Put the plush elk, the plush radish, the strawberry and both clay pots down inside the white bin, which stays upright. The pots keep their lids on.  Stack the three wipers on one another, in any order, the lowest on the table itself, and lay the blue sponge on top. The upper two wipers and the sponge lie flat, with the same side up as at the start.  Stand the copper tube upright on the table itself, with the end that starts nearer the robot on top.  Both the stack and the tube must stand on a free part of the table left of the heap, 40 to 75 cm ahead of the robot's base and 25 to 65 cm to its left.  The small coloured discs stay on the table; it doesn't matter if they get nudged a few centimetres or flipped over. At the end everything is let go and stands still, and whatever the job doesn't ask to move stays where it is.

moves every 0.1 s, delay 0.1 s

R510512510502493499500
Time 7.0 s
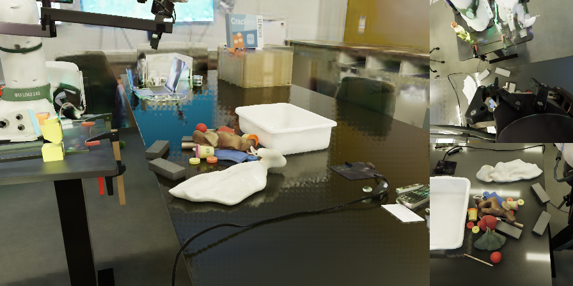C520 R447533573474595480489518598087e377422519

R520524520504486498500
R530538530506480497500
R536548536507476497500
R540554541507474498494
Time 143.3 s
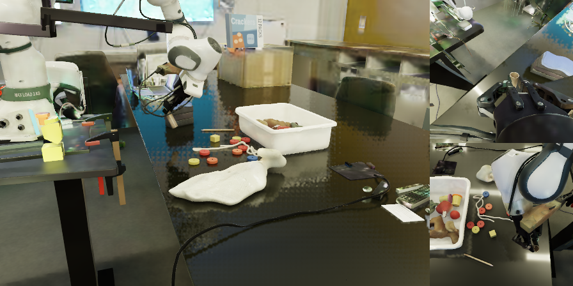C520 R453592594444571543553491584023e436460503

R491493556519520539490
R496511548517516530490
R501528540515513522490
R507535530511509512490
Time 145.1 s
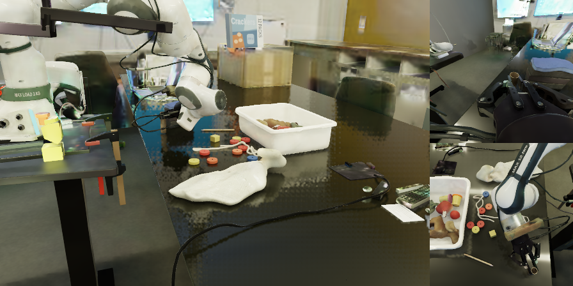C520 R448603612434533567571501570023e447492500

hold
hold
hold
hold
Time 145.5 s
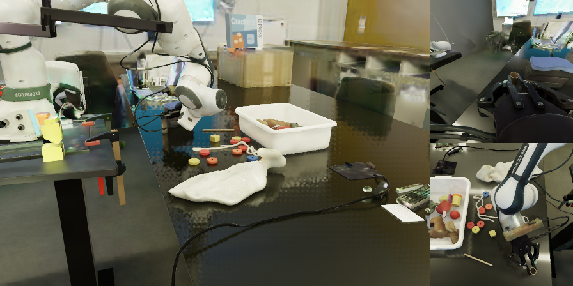C520 R449603612434534567571501570023e447492501

hold
hold
hold
R499499500500501500531
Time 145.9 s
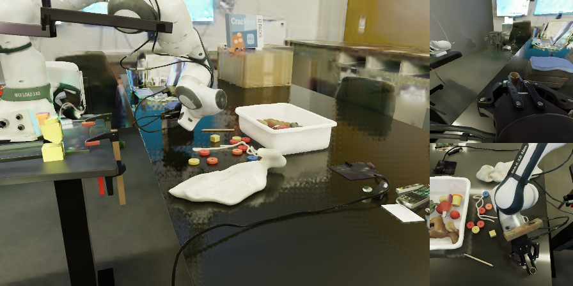C520 R449603612434534567571500570023e447492501

R499499500500501500531
R499499500500500500531
R499499500500500500523
R499499500500500500514
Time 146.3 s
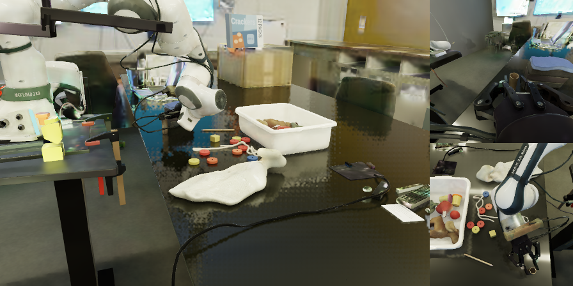C520 R449603612434534567572500570045e447492501

hold
hold
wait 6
R503485493499500502506
R505470486498500504506
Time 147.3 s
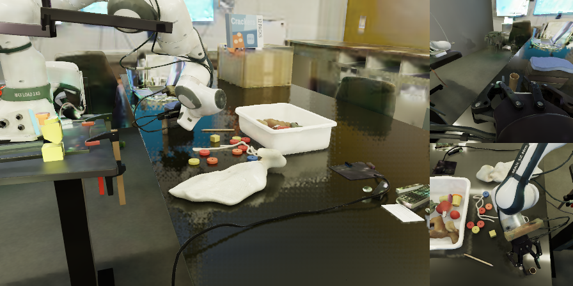C520 R448603612435534567572500570055e447491500

R511455479498500504517
R516444474498500504512
R518442473497500504520
R517445473497499503510
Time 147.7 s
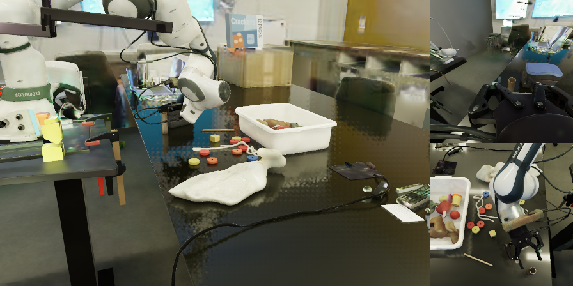C520 R453592608435533568572500569073e445484496

R514462481498499501514
R512478490499499499505
R505491496
R500496500
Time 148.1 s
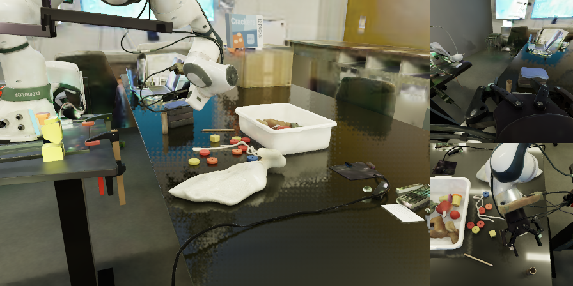C520 R458581602436535568572499569087e442476492

R498498501
hold
hold
hold
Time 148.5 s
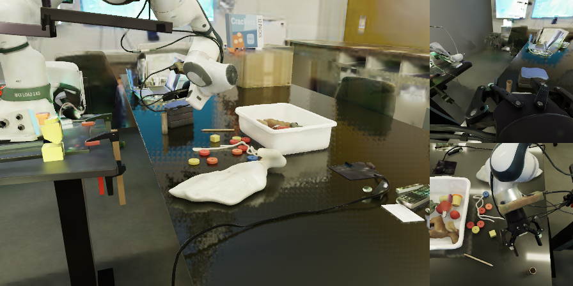C520 R458581602435535568572499569087e442475492

hold
R502499501
R503500501
R503501501
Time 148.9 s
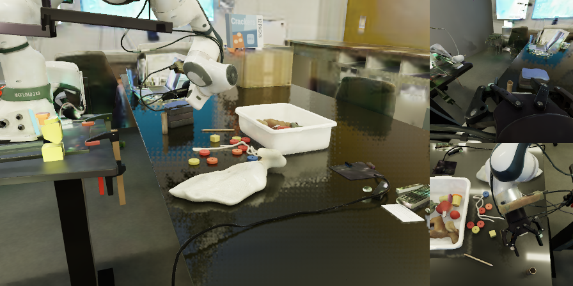C520 R458580602435534568572500570087e442475492

R502501500
R501502500
R501502499
hold
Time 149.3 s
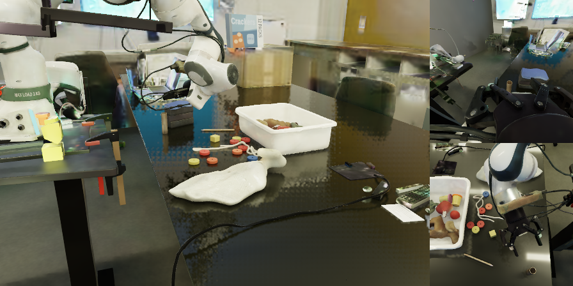C520 R458580602435534567572500570087e442475493

hold
hold
hold
hold
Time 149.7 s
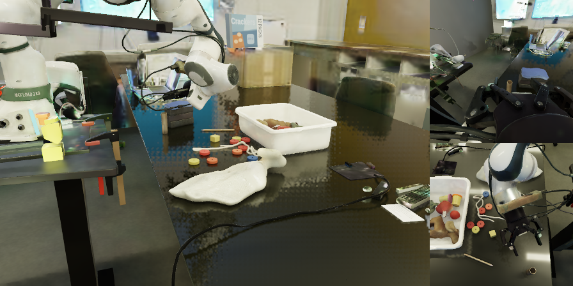C520 R458580602435534567572501570087e442475493

hold
hold
hold
hold
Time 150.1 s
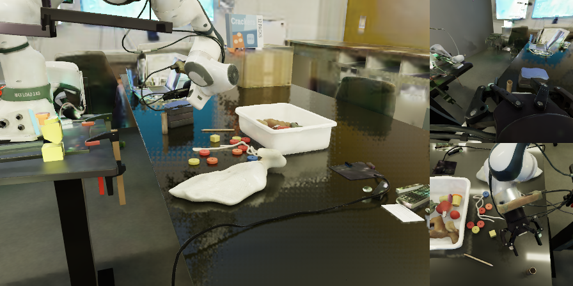C520 R458580602435534567572501570087e442475493

hold
hold
hold
hold
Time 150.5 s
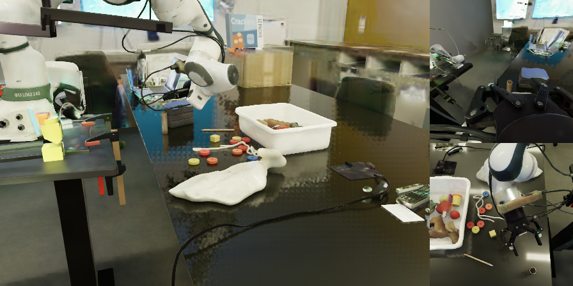C520 R458580602434534567572501570087e442475493

hold
hold
hold
hold
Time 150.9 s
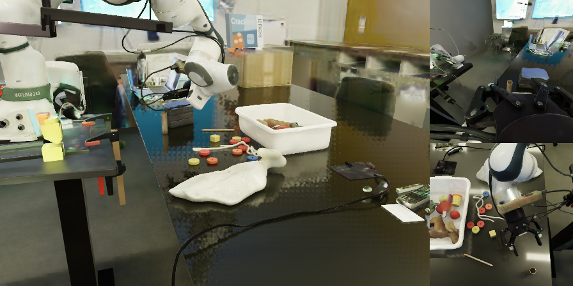C520 R458580602434534567572501570087e442475493

done
